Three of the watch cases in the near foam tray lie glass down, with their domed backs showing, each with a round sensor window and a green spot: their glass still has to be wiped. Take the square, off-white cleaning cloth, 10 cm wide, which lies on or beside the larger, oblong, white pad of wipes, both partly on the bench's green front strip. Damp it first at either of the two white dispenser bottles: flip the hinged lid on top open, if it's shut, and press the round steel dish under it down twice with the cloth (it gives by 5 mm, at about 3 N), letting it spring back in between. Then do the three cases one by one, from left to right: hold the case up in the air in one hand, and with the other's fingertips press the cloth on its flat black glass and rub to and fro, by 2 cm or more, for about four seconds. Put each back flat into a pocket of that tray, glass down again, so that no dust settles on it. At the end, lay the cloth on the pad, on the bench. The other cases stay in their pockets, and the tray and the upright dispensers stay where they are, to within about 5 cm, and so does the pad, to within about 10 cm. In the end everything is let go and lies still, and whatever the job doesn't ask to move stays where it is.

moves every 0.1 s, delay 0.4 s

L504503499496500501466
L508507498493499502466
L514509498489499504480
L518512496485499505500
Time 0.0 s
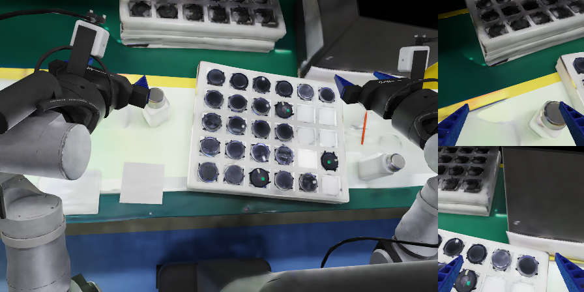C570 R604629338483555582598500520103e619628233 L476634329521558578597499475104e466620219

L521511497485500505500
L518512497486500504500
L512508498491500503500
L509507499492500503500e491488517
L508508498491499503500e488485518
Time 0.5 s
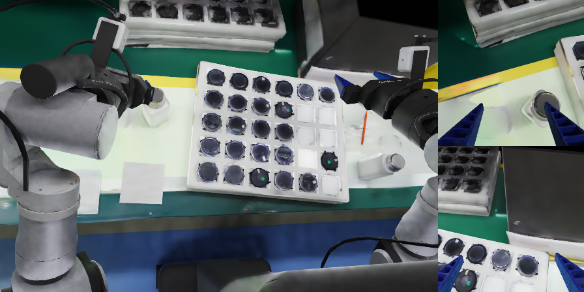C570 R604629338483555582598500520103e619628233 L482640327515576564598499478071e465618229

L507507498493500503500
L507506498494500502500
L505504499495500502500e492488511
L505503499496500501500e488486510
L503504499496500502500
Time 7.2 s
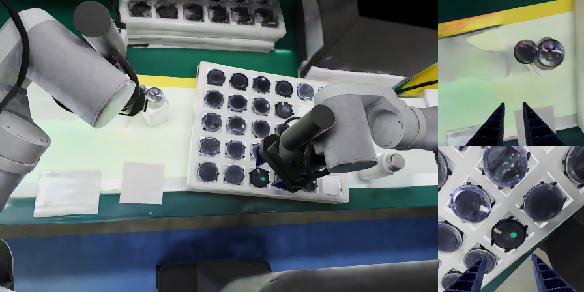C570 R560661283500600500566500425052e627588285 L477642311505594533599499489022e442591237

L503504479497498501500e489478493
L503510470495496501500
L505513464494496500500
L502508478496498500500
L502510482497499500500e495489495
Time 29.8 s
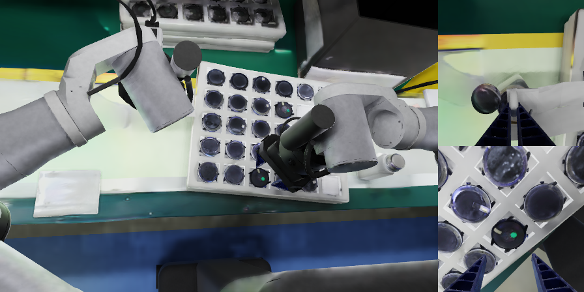C570 R560661283500600500566500425052e627588285 L493651324498591542600499506009e446582254

L501515498
L500510497
L500509494
L500500493
L500492493
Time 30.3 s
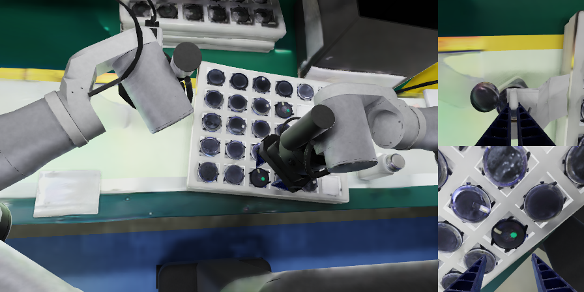C570 R560661283500600500566500425052e627588285 L493652326498590544600499506009e446582254

L499482495
L500474500e499494502
L501482502e501499502
L502494501
L502501499
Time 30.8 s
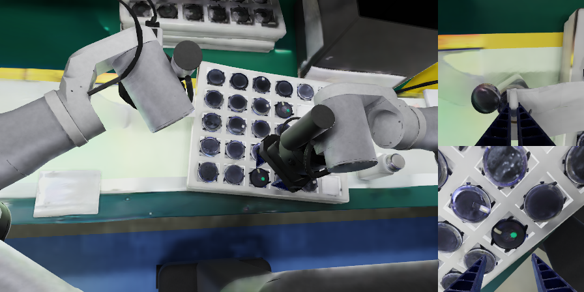C570 R560661283500600500566500425052e627588285 L493651324498591542600499506009e446582254

hold
hold
hold
hold
hold
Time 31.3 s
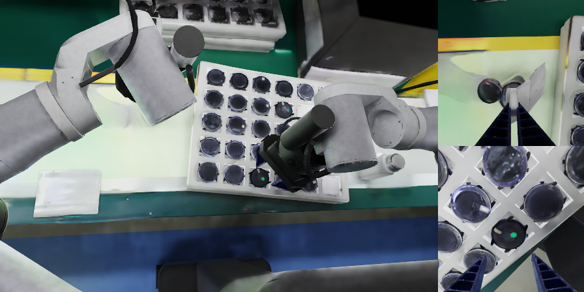C570 R560661283500600500566500425052e627588285 L492645324498591542600500506009e446580254

hold
hold
hold
hold
hold
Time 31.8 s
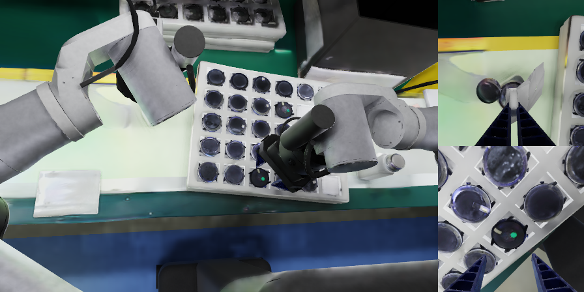C570 R560661283500600500566500425052e627589285 L493645324498591542600499506008e446581254

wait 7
R500507500
R500514499
R501517498
R500515498
R500509499
R499507498
R499508499
R499507498
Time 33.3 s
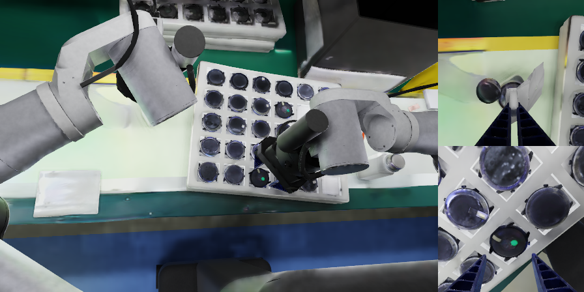C570 R560666283500600500566500425052e628590284 L493645324498591542600499506008e446581254

R499506499
R499506499
R500505499
R499505499
R499506499
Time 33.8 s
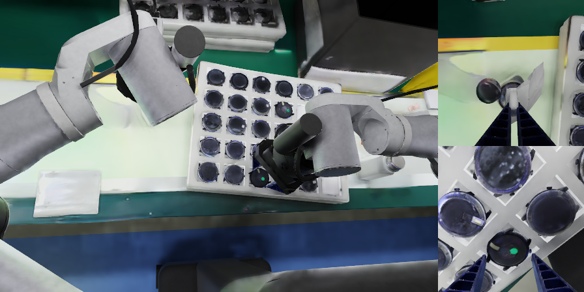C570 R560670283500600500566500425052e627592283 L493645324498591542600499506008e446581254

R499504498500499500478
R499501499500499500478
R499500499500499500484
R499500499500500500484
R499501499500500500484
